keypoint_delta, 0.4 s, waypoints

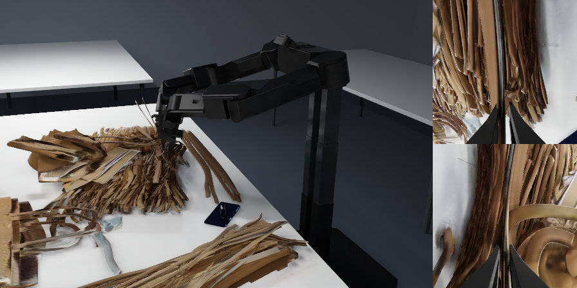R -239 687 1971, -13 89 -44, -92 -27 -28, 12. L -200 674 1762, -25 97 5, 97 25 3, 11. Camera 839, 0 34 94, 100 0 0

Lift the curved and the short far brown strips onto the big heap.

R485509494489495495510501502 L488507496487498491508503491
